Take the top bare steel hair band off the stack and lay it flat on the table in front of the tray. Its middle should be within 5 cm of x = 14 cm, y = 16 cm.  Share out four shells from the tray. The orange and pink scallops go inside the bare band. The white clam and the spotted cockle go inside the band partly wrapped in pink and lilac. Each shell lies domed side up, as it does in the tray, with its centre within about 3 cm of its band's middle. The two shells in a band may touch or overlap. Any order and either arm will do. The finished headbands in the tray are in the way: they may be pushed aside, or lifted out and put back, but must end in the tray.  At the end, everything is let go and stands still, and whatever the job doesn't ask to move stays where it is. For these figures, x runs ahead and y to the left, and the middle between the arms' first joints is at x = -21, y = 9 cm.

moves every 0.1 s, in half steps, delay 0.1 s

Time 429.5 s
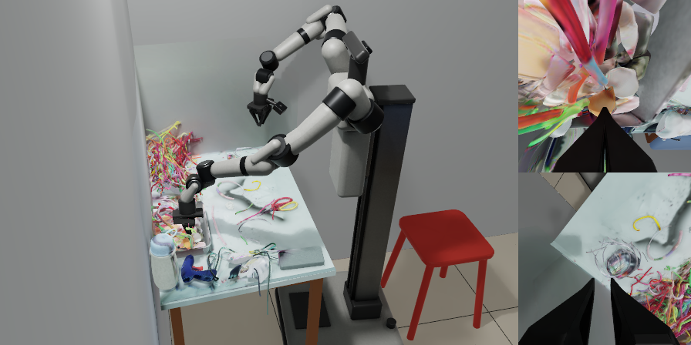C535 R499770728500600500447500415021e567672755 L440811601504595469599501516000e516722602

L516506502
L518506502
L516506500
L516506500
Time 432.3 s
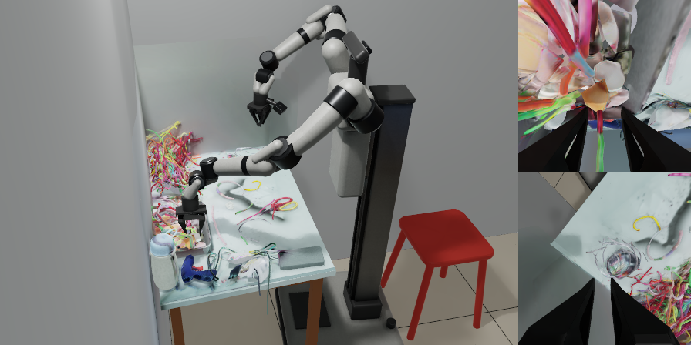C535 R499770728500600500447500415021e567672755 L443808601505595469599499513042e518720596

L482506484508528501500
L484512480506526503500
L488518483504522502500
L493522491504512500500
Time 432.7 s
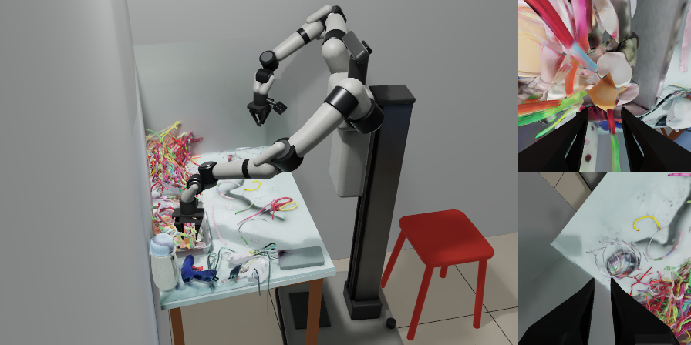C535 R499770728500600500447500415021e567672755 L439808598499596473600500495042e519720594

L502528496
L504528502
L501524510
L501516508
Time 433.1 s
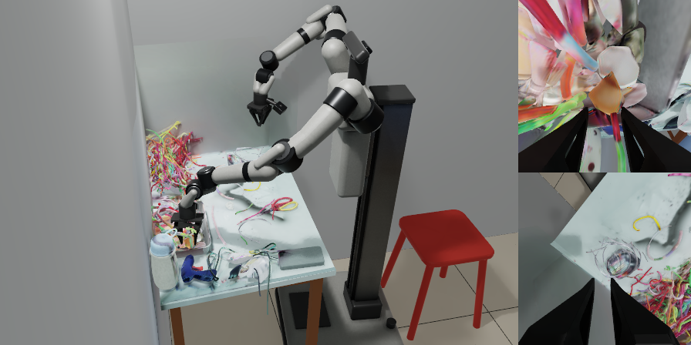C535 R499770728500600500447500415021e567672755 L439812597499596474600499495042e518721595

L502514504
L502512504
L502510504
L502508504
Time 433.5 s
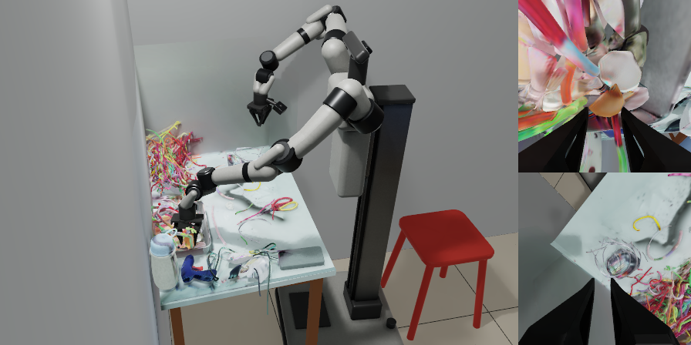C535 R499770728500600500447500415021e567672755 L439813597500596474600499495042e518722595

L502508504
L502506502
L502504502
L502504502
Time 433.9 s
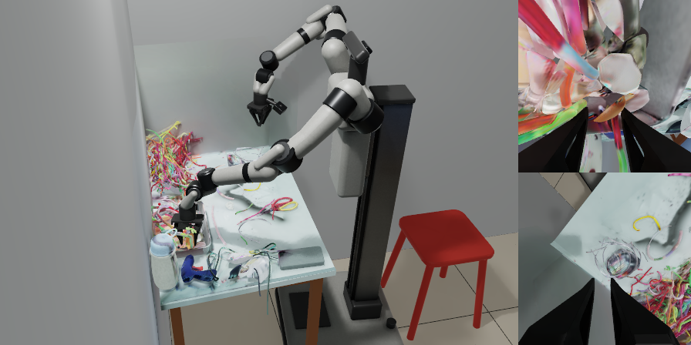C535 R499770728500600500447500415021e567672755 L439813597499597474600499494042e518722595

L502504502
hold
hold
hold
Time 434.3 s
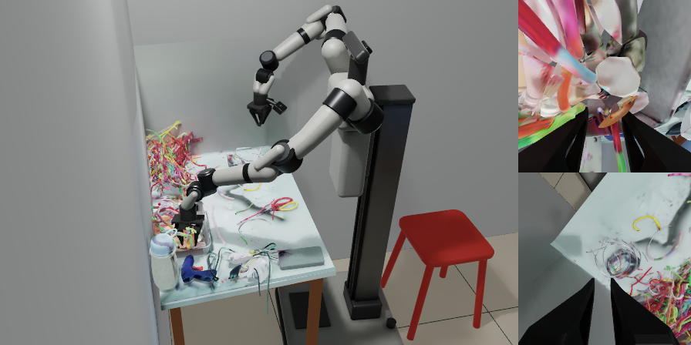C535 R499770728500600500447500415021e567672755 L439814597499597474600499494042e518722595

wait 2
L498494498
L498490498
L500488500
L498484500
L498482500
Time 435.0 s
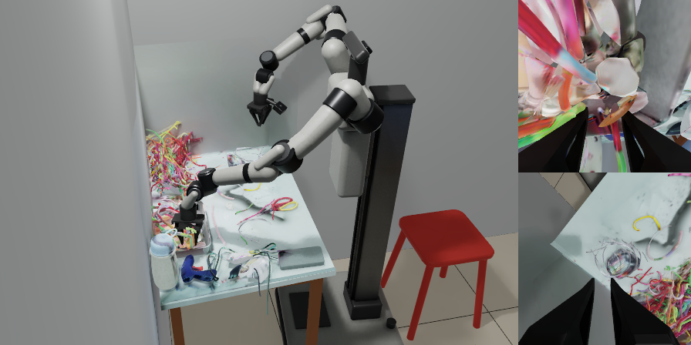C535 R499770728500600500447500415021e567672755 L439813598499597475600500493043e519722595

L500482500
L500484500
L500484498
L502482500498498500511
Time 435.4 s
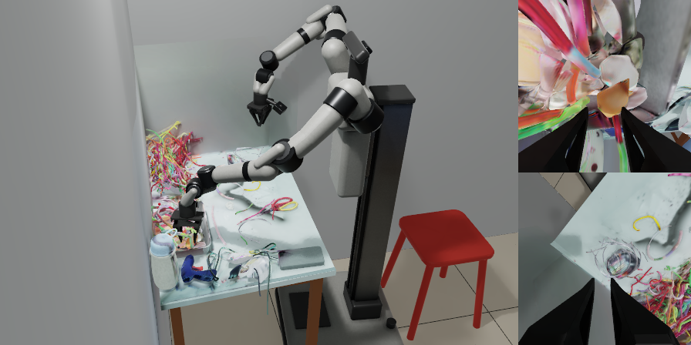C535 R499770728500600500447500415021e567672755 L438811598498597475600500493042e519721594

L504480500498498500511
L504482502500500500506
L504484500
L504490496
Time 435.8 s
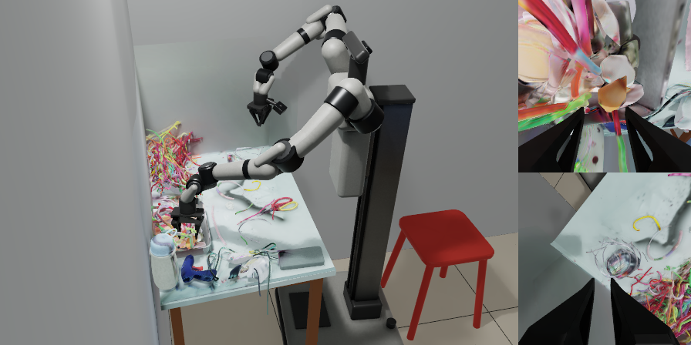C535 R499770728500600500447500415021e567672755 L439808599497597475600501493053e519719592

L504494496
L504496496
L504496498
L502496498
L502496498
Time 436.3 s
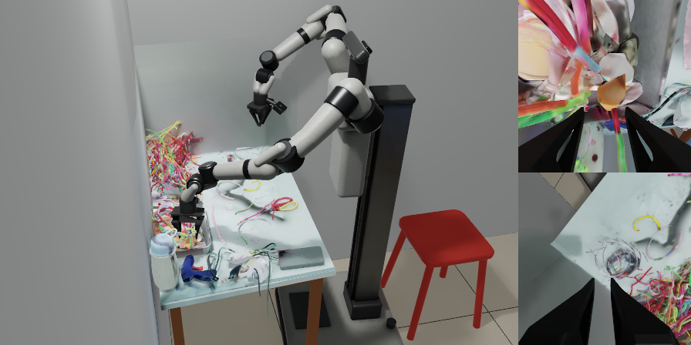C535 R499770728500600500447500415021e567672755 L439808599498597475600500493053e519719592

hold
hold
hold
hold
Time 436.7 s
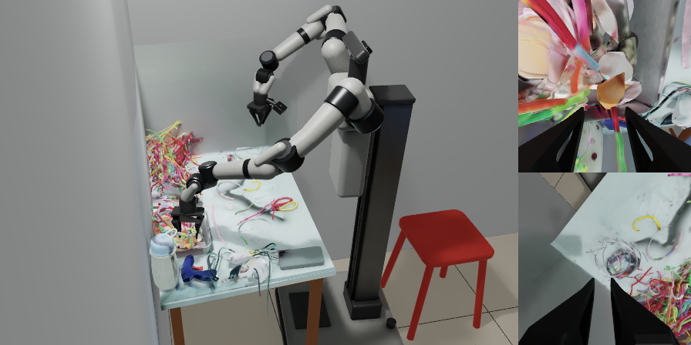C535 R499770728500600500447500415021e567672755 L439807599498597474600500493053e519719592

L504502502500498498495
L506502505502498498495
L511506511506498499500
L514510516510496501500
L511516507506498501500
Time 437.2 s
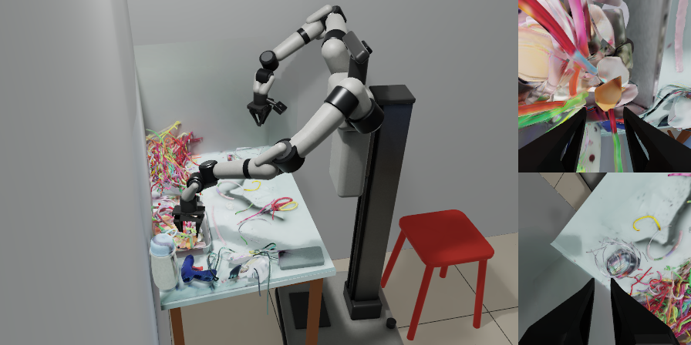C535 R499770728500600500447500415021e567672755 L441807601499598478600500495048e520719591

L506524501
L502522500
L500516500
L498508504
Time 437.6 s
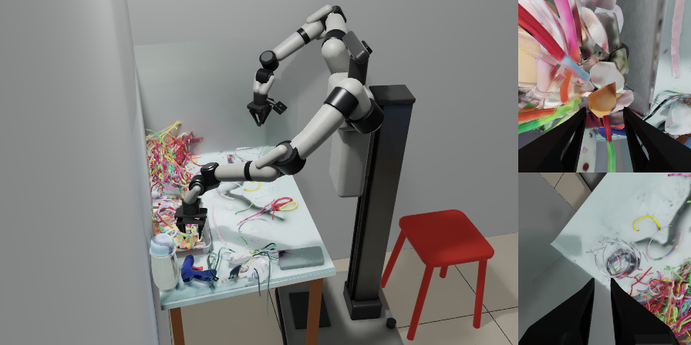C535 R499770728500600500447500415021e567672755 L442810601500598478600499496048e520720590

L496506504
L496506502
L498506504
L498504502
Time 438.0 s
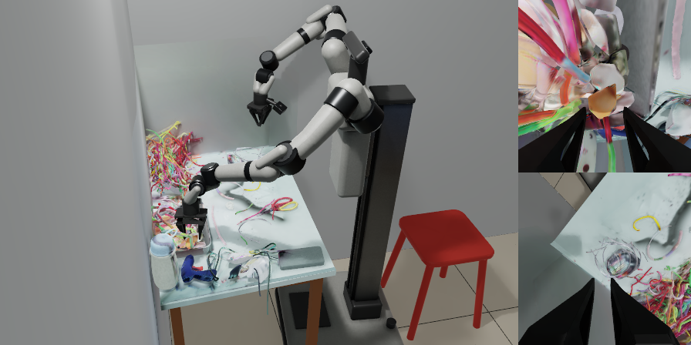C535 R499770728500600500447500415021e567672755 L442810601500598479600499496048e520720590

hold
hold
hold
hold
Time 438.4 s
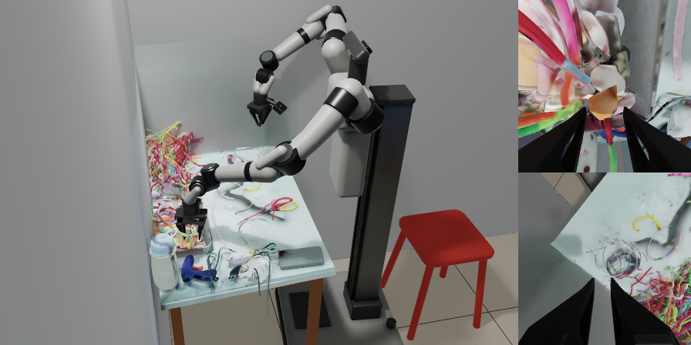C535 R499770728500600500447500415021e567672755 L442810601499598479600500496048e520721591

L498504500
L498506500
L500512502
L500518502
L502516502
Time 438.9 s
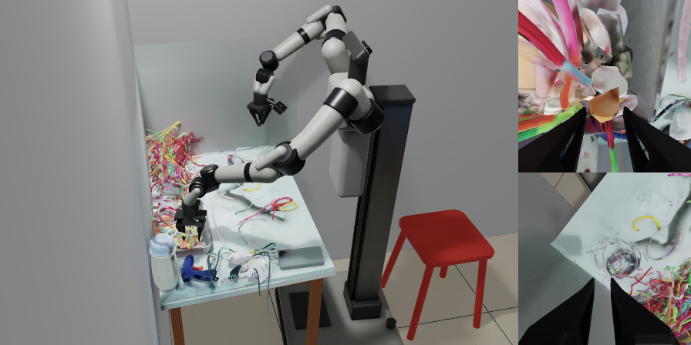C535 R499770728500600500447500415021e567672755 L441812601499598479600500496048e520722592

L502512504
L502506504
hold
hold
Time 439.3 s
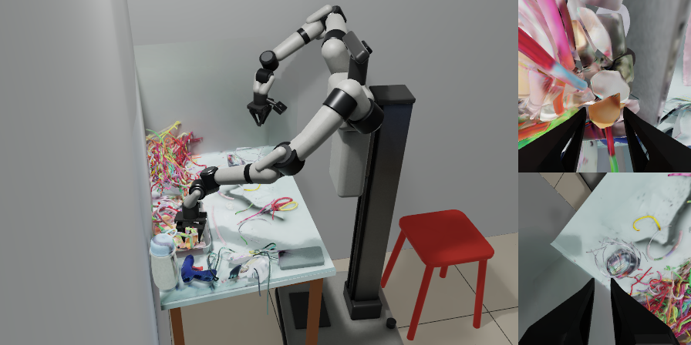C535 R499770728500600500447500415021e567672755 L441814601499598479600500496048e520723593

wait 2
L500500500500500500495
L500500500500500500495
L502500500500500500492
L502500500500500500492
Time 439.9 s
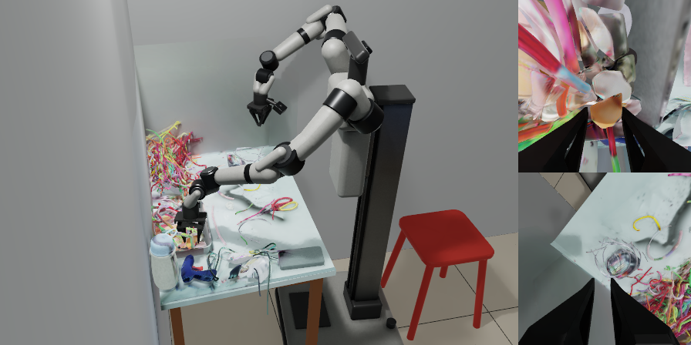C535 R499770728500600500447500415021e567672755 L441814601499598479600500496041e520723593

L500500502500500500492
L502500500500500498492
L502500498500500498495
L500500498500500500495
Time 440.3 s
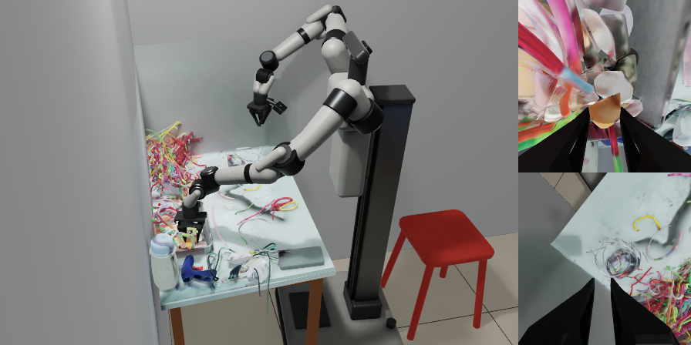C535 R499770728500600500447500415021e567672755 L441814601499598479600500495038e520723593

L500500500500500500506
hold
hold
hold
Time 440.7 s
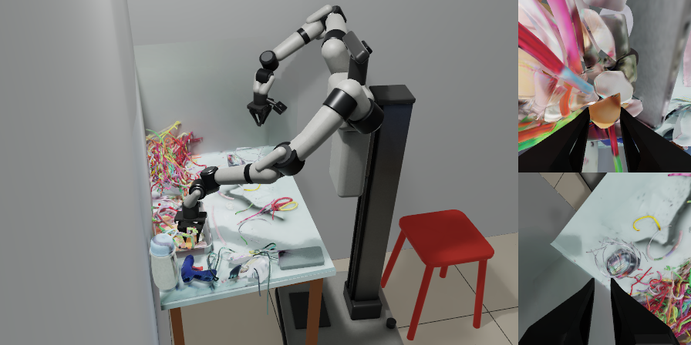C535 R499770728500600500447500415021e567672755 L441814601499598479600500495038e520723593

L500500500500500500504
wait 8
L500494500
L500490500
L502486502
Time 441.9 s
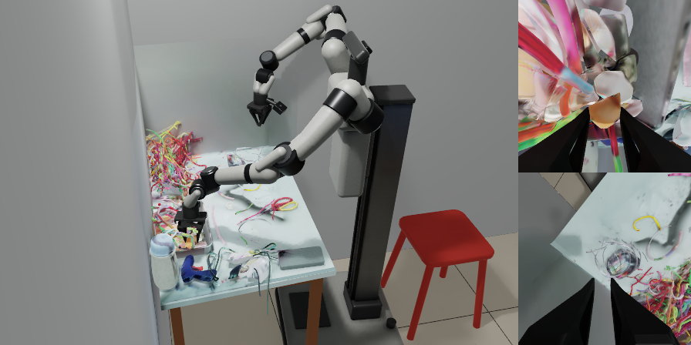C535 R499770728500600500447500415021e567672755 L441814601499598479600500495038e520722592

L502484504
L498484502
L494486499
L492488499
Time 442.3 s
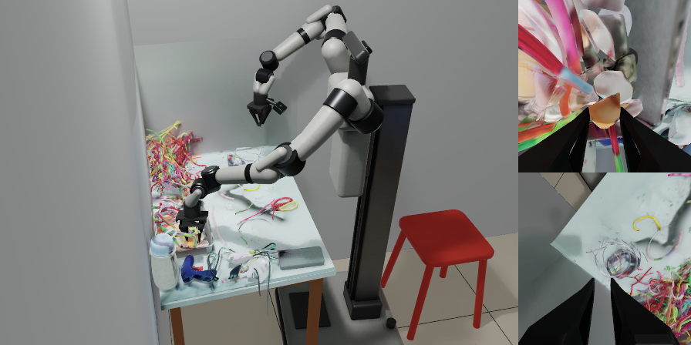C535 R499770728500600500447500415021e567672755 L443813602500598479600499495038e520722591

L492488499
L492488499
L492488499
L494492501
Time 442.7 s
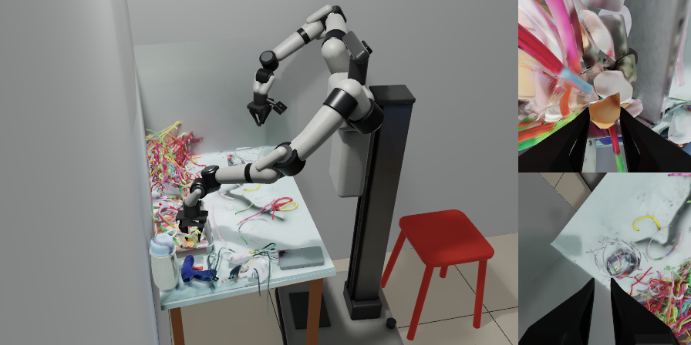C535 R499770728500600500447500415021e567672755 L442812602500598479600499495038e520722591

L498496502
hold
hold
hold
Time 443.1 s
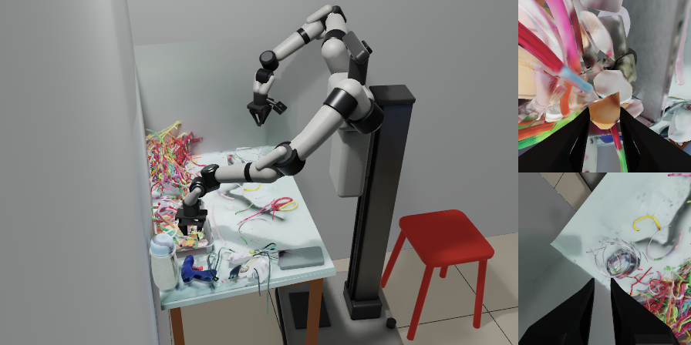C535 R499770728500600500447500415021e567672755 L442812602499598479600500495037e520722591

hold
L498504498
L498508496
L500514496
L501516494
